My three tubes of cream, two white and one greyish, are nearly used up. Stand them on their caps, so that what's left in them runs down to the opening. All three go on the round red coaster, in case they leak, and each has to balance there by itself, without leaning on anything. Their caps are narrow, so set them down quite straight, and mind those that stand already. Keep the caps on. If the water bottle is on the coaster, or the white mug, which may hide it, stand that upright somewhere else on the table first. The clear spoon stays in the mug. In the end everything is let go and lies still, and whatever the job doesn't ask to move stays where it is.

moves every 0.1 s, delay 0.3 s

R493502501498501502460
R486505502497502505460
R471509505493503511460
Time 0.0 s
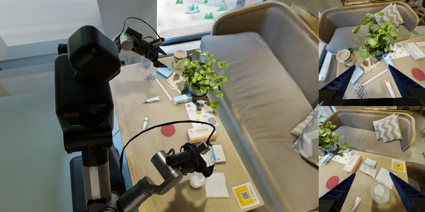C556 R556743341569557545555500416104e454716280 L512741494583556504504503400103e402730471

R460512505490505516465
R457512508489506519477
R458512508488507521491
R462514507488507522500
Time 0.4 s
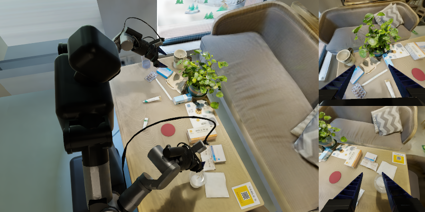C556 R549746341565566539551500414059e455715279 L512741494583556504504503400103e402730471

R464516507489507523500
R468522505490507524500e541485517
R472526505491507524500e538480513
R478531499490508525500
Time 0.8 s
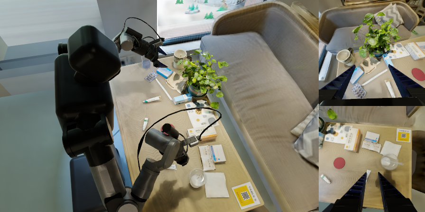C556 R529753344540590517539500408037e472713285 L512741494583556504504503400103e402730471

R480535500491508526500
R484538501493509526500
R487540500493509526500e520499528
R488542499494509525500e519500531
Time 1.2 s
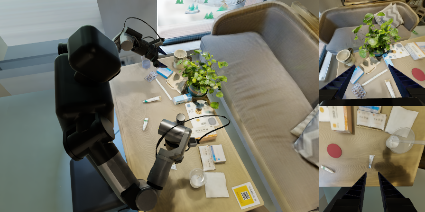C556 R518765345506600503529501404037e485709293 L512741494583556504504503400103e402730471

R490544499495509523500
R490539499496507519500
R491533500497506515500
R495523500498504508500e510496521
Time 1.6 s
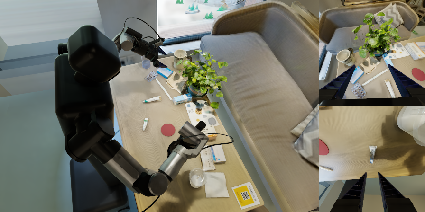C556 R513779346474597496519501402037e493709303 L512741494583556504504503400103e402730471

R497516499499502503500e508493509
R500507496
R500502498
hold
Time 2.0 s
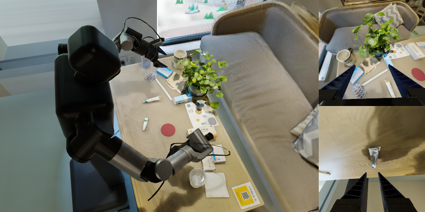C556 R509793347454589496511501401037e496711316 L512741494583556504504503400103e402730471

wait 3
R500503499
R499505499
R498506499
R497507499499501501500
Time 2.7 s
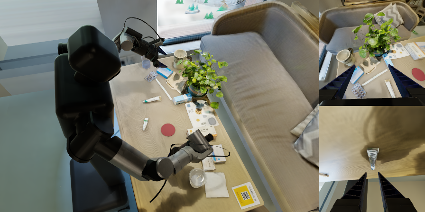C556 R509794346453588496511501401037e497710316 L512741494583556504504503400103e402730471

R497507498e503496501
R499505499e504494499
R501504497
R500505498
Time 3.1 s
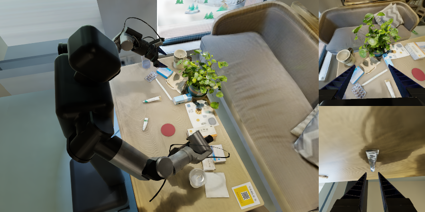C556 R508797346453588496510501400037e497711317 L512741494583556504504503400103e402730471

R499506499
R499507500
R498507499
R499504499e502497499
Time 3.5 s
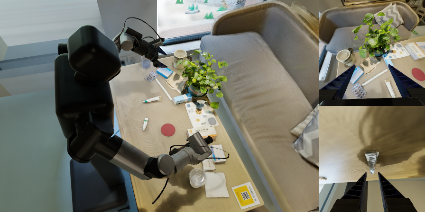C556 R508798346453588496509500400037e498709318 L512741494583556504504503400103e402730471

R499505499e502496500
R501505498
R500506498
R500506500
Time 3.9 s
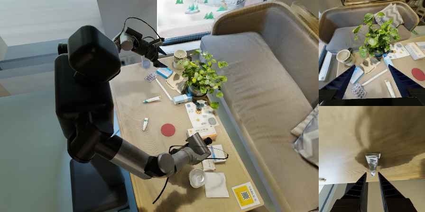C556 R507801346453588496509501400037e498710319 L512741494583556504504503400103e402730471

R500506500
R500505500
R500504500
R500504500
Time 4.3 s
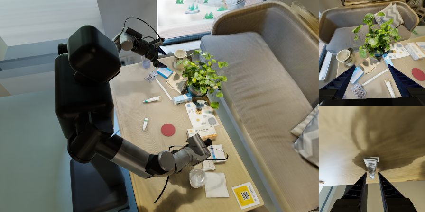C556 R508803345453588496509500400037e498710320 L512741494583556504504503400103e402730471

R500500500
hold
hold
hold
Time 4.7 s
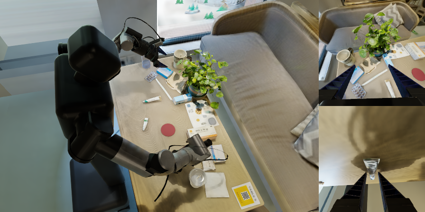C556 R508804345452588496509500400037e498710321 L512741494583556504504503400103e402730471

hold
R500499499
hold
hold
hold
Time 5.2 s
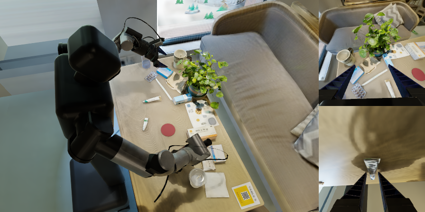C556 R508804346453588496509500400037e498710321 L512741494583556504504503400103e402730471

hold
R500500500500500501495
R500500500500500501495
R500499501500500500492
R500499501500500500492
R500500500500500500492
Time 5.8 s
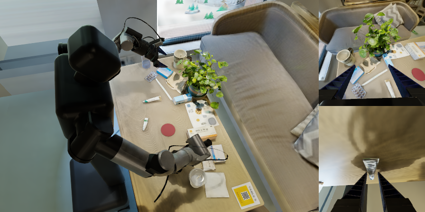C556 R507804345452588495510500400034e498710321 L512741494583556504504503400103e402730471

R500501500500500500492
R500500501500500500492
R500500500500500500492
R500500500500500500492
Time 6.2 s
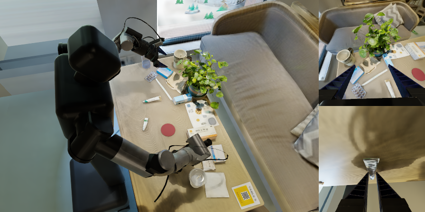C556 R508803345453588495509500400023e498710321 L512741494583556504504503400103e402730471

R500500500500500500493
R500500500500500500494
R500500500500500500495
R500500500500500500495
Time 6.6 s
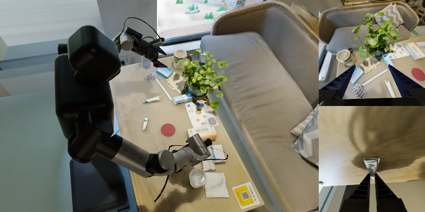C556 R508803345452588495510500400015e498710321 L512741494583556504504503400103e402730471

R500491501500500500506
R500483502
R502474510502495492500
R503470518503490484500
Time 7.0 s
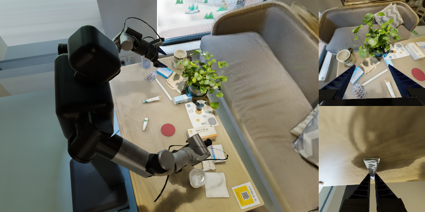C556 R508803345452588495510500400014e498710321 L512741494583556504504503400103e402730471

R503475527506484478500
R502483531507483476500
R500491530508483476500
R500495530509483477500
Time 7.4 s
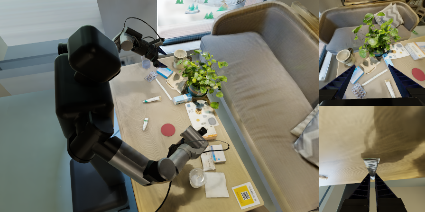C556 R510793350467594494517499401014e498705310 L512741494583556504504503400103e402730471

R499497529510483478500
R500497528511483478500
R499498527512484479500
R498499527513484480500
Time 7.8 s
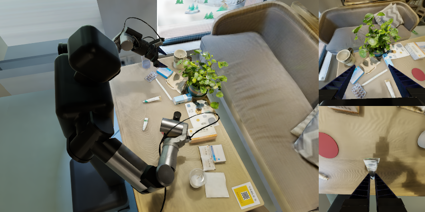C556 R512789362503600501539500408014e496703303 L512741494583556504504503400103e402730471

R497499527515484480500
R496500526516485482500
R497501526516485483500
R499501525517485483500
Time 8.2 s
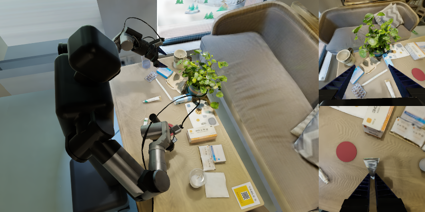C556 R514788373530593520557499418014e492706298 L512741494583556504504503400103e402730471

R500504525518485485500
R502507525518485486500
R506509524517487488500
R507511523515489490500
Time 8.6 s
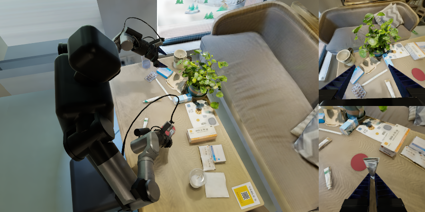C556 R515787387546570555576500435014e481711290 L512741494583556504504503400103e402730471

R510512520511493493500
R511514517507496496500
R510510512503499498500
R507508507
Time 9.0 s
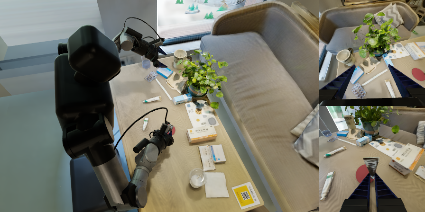C556 R517789399544546578587499451014e470719290 L512741494583556504504503400103e402730471

R503503504
R501500502
hold
hold
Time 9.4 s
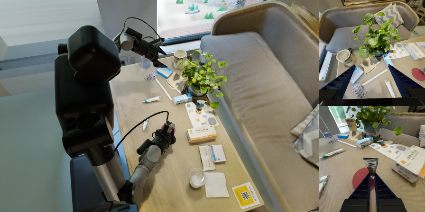C556 R520793403543541580588500453014e466725296 L512741494583556504504503400103e402730471

R500503500
R500505500501500501500
R500506499
R501507499
R500507499501500501500
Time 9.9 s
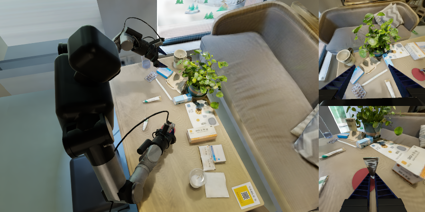C556 R520793404543541580588499453014e466726296 L512741494583556504504503400103e402730471

R500506499
R501505498
R501503500
R500503500
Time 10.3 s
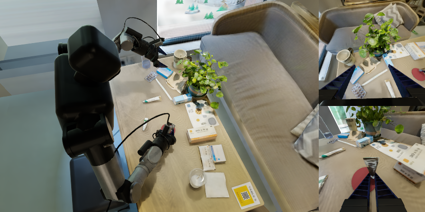C556 R520795404542540581588501453014e464727298 L512741494583556504504503400103e402730471

R500503500
R500502499
hold
hold
